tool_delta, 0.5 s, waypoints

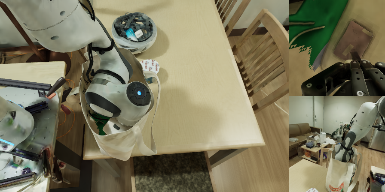R -111 798 259, -27 96 1, 95 27 18, 0. Camera 852, -1 88 47, 100 1 0

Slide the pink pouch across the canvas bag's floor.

R454489533507479505499
